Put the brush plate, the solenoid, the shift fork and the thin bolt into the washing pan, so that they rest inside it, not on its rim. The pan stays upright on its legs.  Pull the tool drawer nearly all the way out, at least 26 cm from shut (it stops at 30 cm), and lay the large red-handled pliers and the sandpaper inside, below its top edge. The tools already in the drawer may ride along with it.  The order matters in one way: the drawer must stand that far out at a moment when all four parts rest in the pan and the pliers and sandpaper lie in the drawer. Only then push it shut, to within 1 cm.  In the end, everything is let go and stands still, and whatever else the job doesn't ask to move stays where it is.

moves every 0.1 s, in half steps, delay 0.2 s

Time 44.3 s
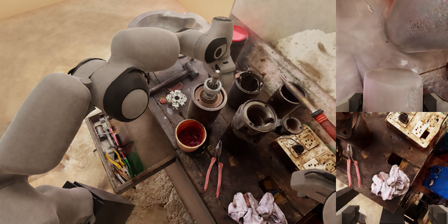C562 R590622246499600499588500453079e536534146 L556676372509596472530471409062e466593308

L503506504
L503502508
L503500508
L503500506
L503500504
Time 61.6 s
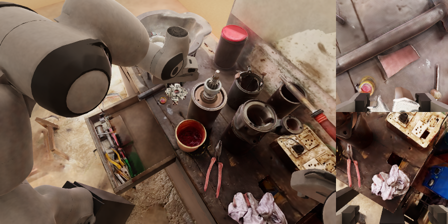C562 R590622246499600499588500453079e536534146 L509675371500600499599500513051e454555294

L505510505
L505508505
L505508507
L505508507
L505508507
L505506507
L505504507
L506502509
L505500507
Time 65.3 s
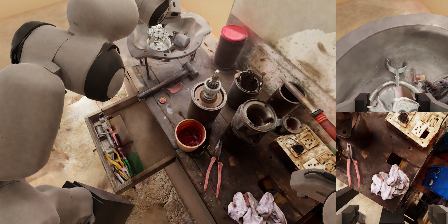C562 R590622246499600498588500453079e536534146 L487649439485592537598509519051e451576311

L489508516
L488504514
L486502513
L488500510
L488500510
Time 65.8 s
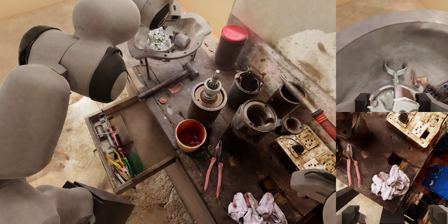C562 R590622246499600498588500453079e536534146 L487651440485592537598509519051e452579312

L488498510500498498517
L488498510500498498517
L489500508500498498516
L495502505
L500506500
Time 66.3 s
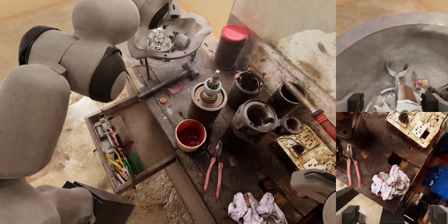C562 R590622246499600498588500453079e536534146 L486650441485591538598508520068e451579313

L504508497
L505506495
L503504495
hold
hold
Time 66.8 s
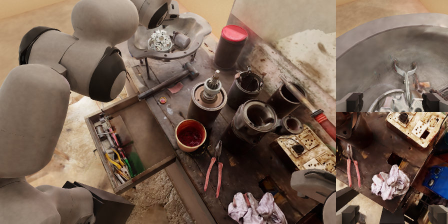C562 R590622246499600498588500453079e536534146 L486651441485591538598508520067e451579313

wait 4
L502468491
L504438487
L521414449493498497485
L539402414487498496485
L561424367480496493500
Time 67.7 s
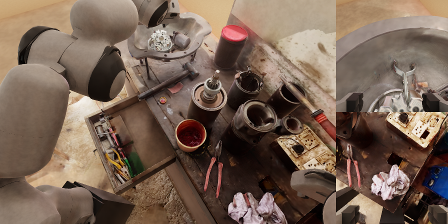C562 R590622246499600498588500453079e536534146 L487647441485592537598507520054e451576311

L573456332474492491505
L577492309470488489500
L574516302467486488500
L570532304465486486500
L565540311465484486500
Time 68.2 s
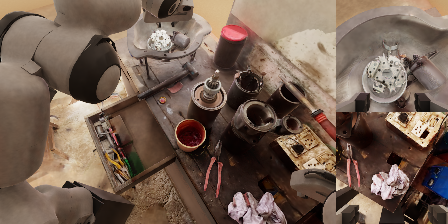C562 R590622246499600498588500453079e536534146 L503637418488596524598507521050e453564302

L561560324465486486500
L560576337467486486500
L558604359467490484500
L555626380468492481500
L551636409472494481500
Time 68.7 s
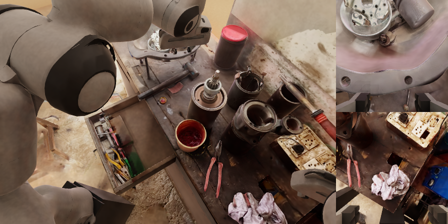C562 R590622246499600498588500453079e536534146 L519649388495600502597504523050e455558296

L547642433474496482500
L538632452479498484500
L532616466481500483500
L527588479485500486500
L524564487490498488500
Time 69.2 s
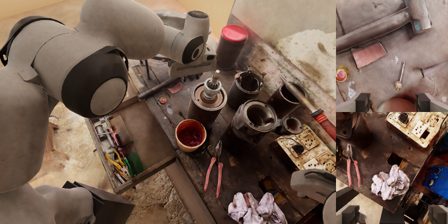C562 R590622246499600498588500453079e536534146 L528673373504599485597500522050e459564298

L518536497494498491500
L510518500497498492500
L505508503497496492500
L502506502499496494500
L500508502497496494500
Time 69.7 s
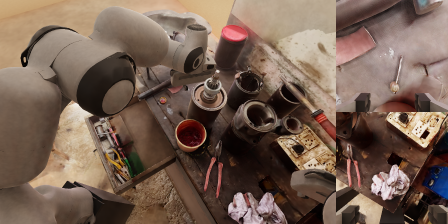C562 R590622246499600498588500453079e536534146 L531680371506598481598498522050e461570301

L500508500497498494500
L500508500
L498508500
L500506500
hold
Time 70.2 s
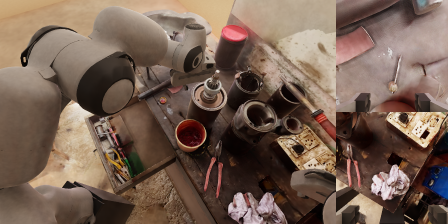C562 R590622246499600498588500453079e536534146 L531681371509598480597496523050e460570302

hold
hold
hold
L503520493494496499500
L506542487487492498500
L504560487490494500500
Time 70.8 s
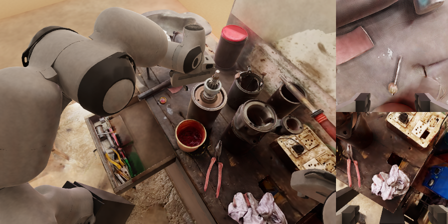C562 R590622246499600498588500453079e536534146 L531681371510597480597495523050e461571302

L504568489492496499500
L506560497
L506546501
L507530503
L505520505
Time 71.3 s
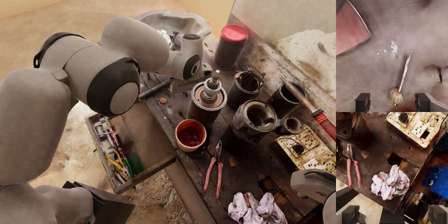C562 R590622246499600498588500453079e536534146 L531692368510596475596496526050e462576304

L505512505
L505508505
L505506505
L505506503
L503506504
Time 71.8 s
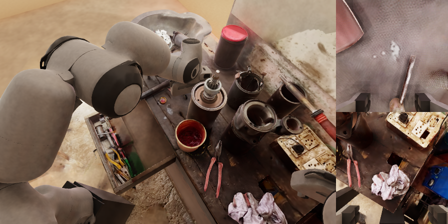C562 R590622246499600498588500453079e536534146 L531695368511596475596496526050e463578305

L503504504
L503504504500500500460
L503502506500500500460
L503502506500500500466
L503502504500500500487
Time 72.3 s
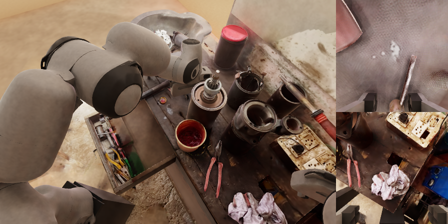C562 R590622246499600498588500453079e536534146 L531696368511596475596496526013e463578305

hold
hold
hold
L498486502
L498472502
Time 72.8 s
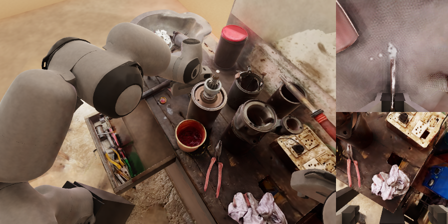C562 R590622246499600498588500453079e536534146 L532696369511596476596496526004e463579305

L497444507
L497418507
L492408503
L490406500
L487430494
L486456490
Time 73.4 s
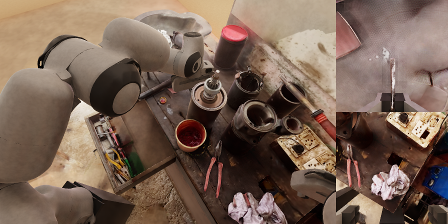C562 R590622246499600498588500453079e536534146 L533687372512596476596494526004e462576305

L485476486
L485486484
L485488484
L485486484
L485486486
L488486488
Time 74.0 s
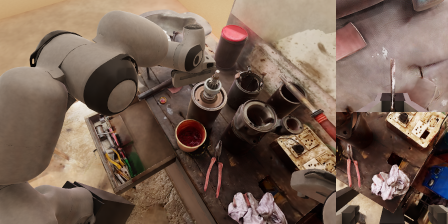C562 R590622246499600498588500453079e536534146 L533683372512596475596494526004e461573304

L490486492
L493492497
L496496501
L498502502
L499506504
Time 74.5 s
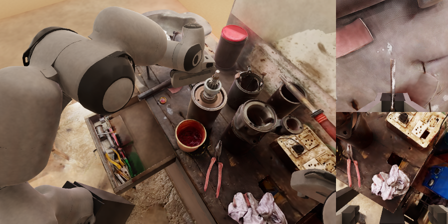C562 R590622246499600498588500453079e536534146 L532680370511596475596495526004e460571303

L501506504
L501506504
L503504504
L503504504
L505504503
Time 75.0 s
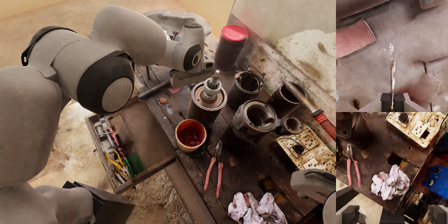C562 R590622246499600498588500453079e536534146 L531680370511596475596496526004e459569302

L505504503
L505504503
L503476508502500500496
L504448513506502499496
L503404526514504497496
L500366535522504496496
L493340548528506495496
L485330553534506496496
L469350573534504496496
L455374589533502494496
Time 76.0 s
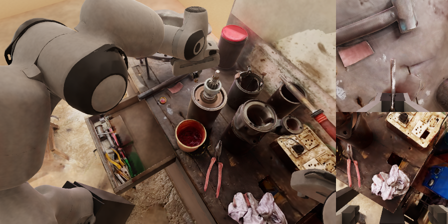C562 R590622246499600498588500453079e536534146 L532660379513599489597490523004e457563299

L444416606531500494496
L440446619529502493496
L446476616525502493496
L451492613523504494496
L462516604521504494496
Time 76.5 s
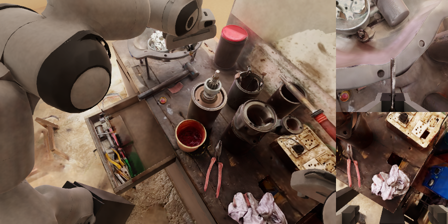C562 R590622246499600498588500453079e536534146 L522641398515598509596483522004e453557297

L469534599521504494496
L477558587521504494496
L480576579521502494496
L485590562519502494496
L487596551519502494496
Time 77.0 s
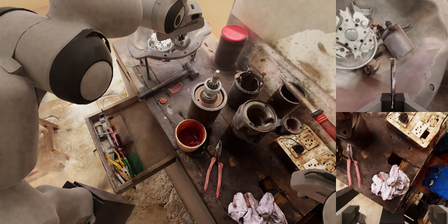C562 R590622246499600498588500453079e536534146 L515646413517596523595478521004e452562302

L493586540513502496496
L498572531509504496496
L500550524506504497496
L502532524506504497496
L502516522504504497496
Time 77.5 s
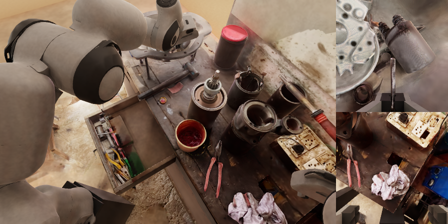C562 R590622246499600498588500453079e536534146 L513662418518594530595475521004e453570307

L502506520504504497496
L499502518504504497515
L499502516504504497515
L499502516504504497514
L499502516
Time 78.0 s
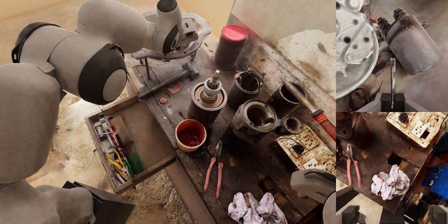C562 R590622246499600498588500453079e536534146 L514664419518594530594475521019e454572308

L499504514
L500504510
L503504506
L506502501
L506500497
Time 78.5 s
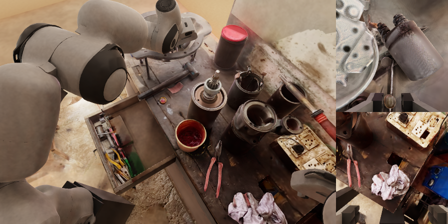C562 R590622246499600498588500453079e536534146 L513664421519593532595475519020e454573309

L506498497
L502498498
hold
hold
hold
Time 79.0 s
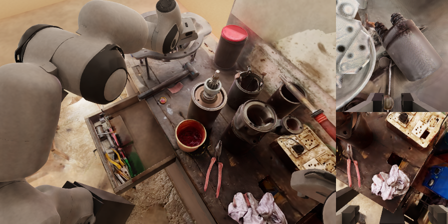C562 R590622246499600498588500453079e536534146 L514664421520593532595474519020e454574309

hold
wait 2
R486522511 L497488494
R469544522500496500500 L497476492
R444580541500494500500 L494452489
R423610557500494502500 L491432485
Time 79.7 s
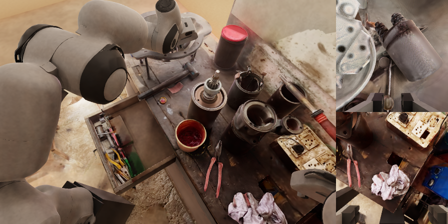C562 R589622246499600499589500454079e537533148 L514664421520593532594473519020e453573309

R407632568501494504500 L488414480
R401644573499494504500 L483408473
R402648575497494505500 L480422469494500503500
R402650577497494505500 L478440467494500503500
R402650577497496507500 L478468469495500505500
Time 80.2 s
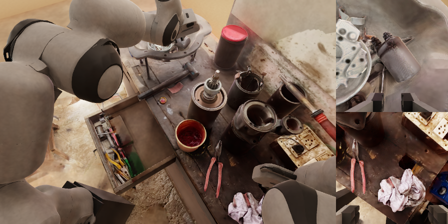C562 R575642256502600501592498461079e542530161 L514651422522592533594471518020e452569307

R402650577497496507500 L479486473495500505500
R406640576497496507500 L482498477495500505500
R414630577497496505500 L482500479
R428614572497496505500 L484498481
R437602564 L484496481
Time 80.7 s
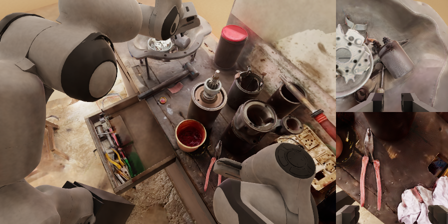C562 R558666267502600501594499466079e550530188 L514648420521592532594472518020e451565305

R451582554496498503500 L485494482
R462566546 L488492488
R477544533 L490494492
R490528524 L495496497
R497518517
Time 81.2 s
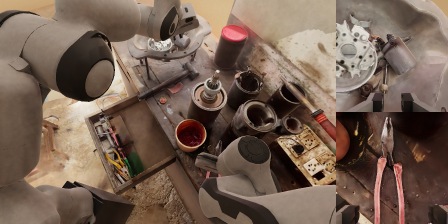C562 R549679274500600500595500468079e555535208 L512647418520593530594473519020e450563304

R501514514 L502504502
R498512513 L505504503
R498512513 L505504503
R496512511 L505502505
R498512509 L503502506
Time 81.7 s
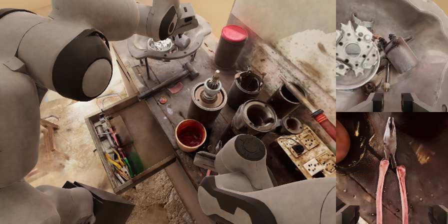C562 R549680275500600500595500468079e556536211 L511647418520593530595474519020e450562303

R499510504 L503502506
R500506502 L503502506
L503502506
L503502506
R500494498 L501502506
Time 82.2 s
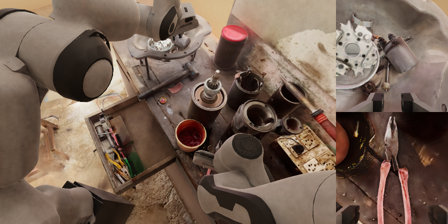C562 R548682276500600499594500467079e556538213 L511647417520593530595474519020e450562303

R500494498 L501502506
R500494498 L501502506
R500494498 L503502506
R500494498 L503502506
R500494498 L503502506
R500494498 L503502504
R500494498
R500494498
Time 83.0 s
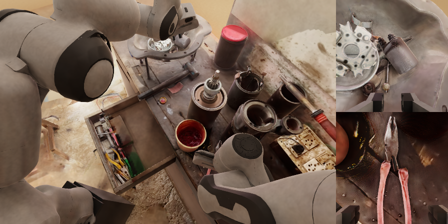C562 R548682276500600499594500467079e556538213 L512647418520593530595474518020e450563303

R500494498
R500494498
R500496498
R499496496
R499498496
R499500494
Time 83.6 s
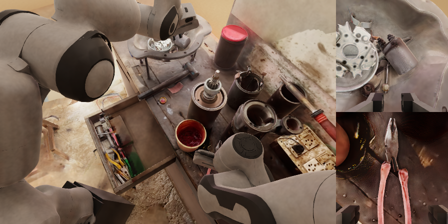C562 R548681277500600500594500467079e556538213 L512647418520593531595474518020e451563303

R499500494
R501500494
R502526491500498500500
R502550489
R502568491
R502586498
R500586502
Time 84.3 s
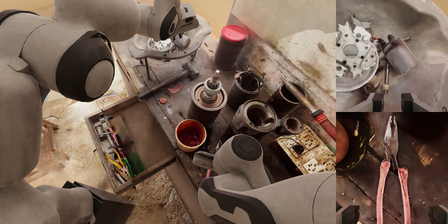C562 R549683275501600501595499468079e556539214 L512647418520593531595474519020e451563303

R501582508
R503566514
R506554519
R506540521
R506532521
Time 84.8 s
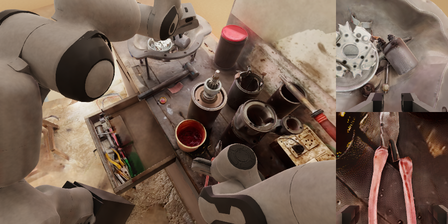C562 R548692273500600500595500468079e555543221 L512647418520593531595474519020e451563303

R506528521
R506528519
R506528519
R505528515
R501524508498498500474
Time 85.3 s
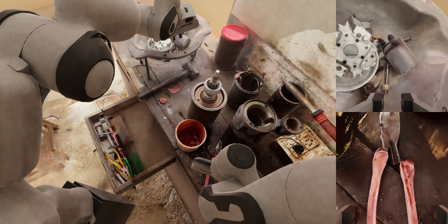C562 R548693274500600501595500468079e556545223 L512647418520593531595474519020e451563303

R501518504498498500474
R498508500500500500489
hold
hold
hold
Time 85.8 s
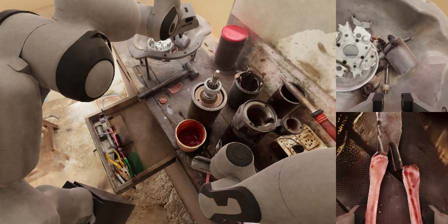C562 R549696275500600500595500468056e556547227 L512647418520593531595474519020e451563303

R495484497500500500460
R489470494
R478444490
R469420485
R470404483
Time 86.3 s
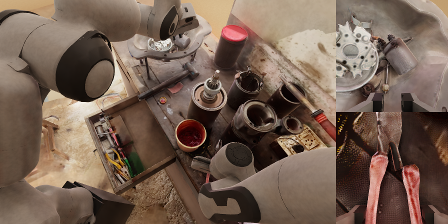C562 R548696275500600500595500469056e555546225 L512647418520593531595474519020e451563303

R480394479
R496408476
R507428472
R513448471
R513460473
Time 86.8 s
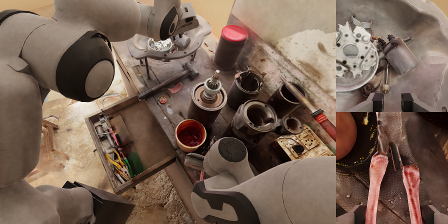C562 R542687276500600501595500470056e554542220 L512647418520593531595474519020e451563303

R510464476
R509464484
R507464495
R507466505
R504474511
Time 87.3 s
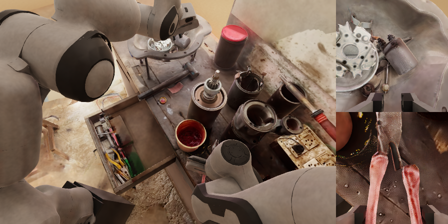C562 R543686272500600498595499468056e554539216 L512647418520593531595474519020e451563303

R502484512
R499496508
R499504504
R498508502
R498508502
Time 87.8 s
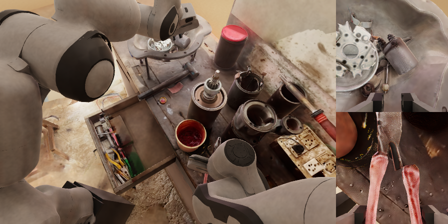C562 R544681273501600500595499468056e554537211 L512647418520593531595474519020e451563303

R498508502
R498508502
R498508502
R498508502
R498508502
R498508502
R499506504
R499504506
R499502508
R499500508
R499500508
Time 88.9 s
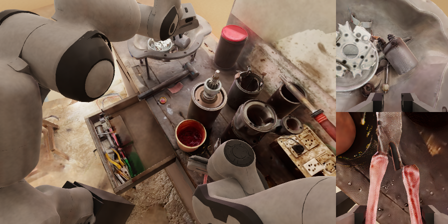C562 R543682272501600499595499468056e554537212 L512647418520593531595474519020e451563303

R499500508
R499500504
hold
hold
hold
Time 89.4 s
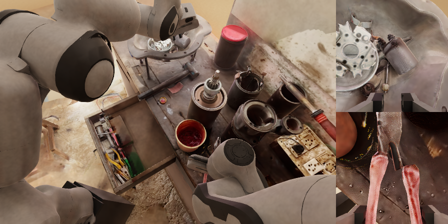C562 R543682273500600500595500468056e553537212 L512647418520593531595474519020e451563303

hold
R484480489498502502490
R468462479
R432460449494510503490
R408462419491516504490
R388474397488520502490
R375486385486522503490
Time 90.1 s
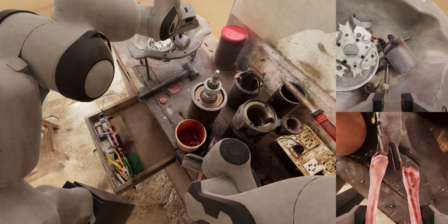C562 R534681271495600498594504465056e551537211 L512647418520593531595474519020e451563303

R373498403488516500490
R375506427490508502490
R385510470494500501490
R389520502497494505490
R394528542499490506490
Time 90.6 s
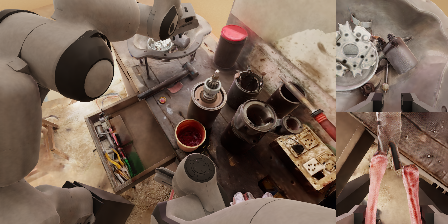C562 R509682257492599492591504460056e544537210 L512647418520593531595474519020e451563303

R397538570499488506490
R405548601501486504490
R410556622501484504490
R417564637500484502490
R421568645502482502490
